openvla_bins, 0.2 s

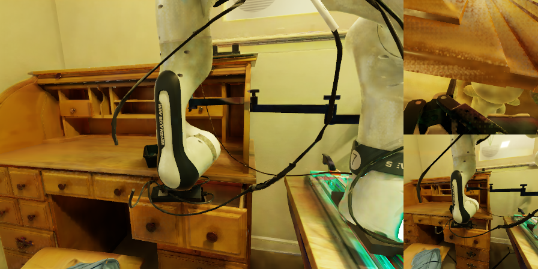R -57 273 676, 9 91 41, -99 5 9, 83. Camera 266, -3 -98 -20

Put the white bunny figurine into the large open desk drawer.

128 126 126 127 128 128 254
